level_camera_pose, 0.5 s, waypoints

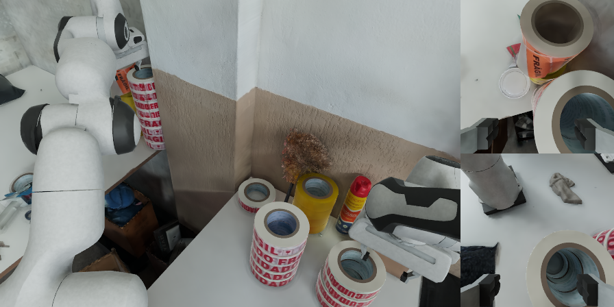R 363 654 350, -17 96 -23, -80 0 60, 77. L -375 488 1004, -3 97 22, 76 -12 64, 76. Camera 873, 0 66 75, 100 0 0
R591663337483596477420500560077 L406622501497597522576488564076

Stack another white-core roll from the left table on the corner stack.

R591663337483596477420500560078 L408633503497597523576487564076
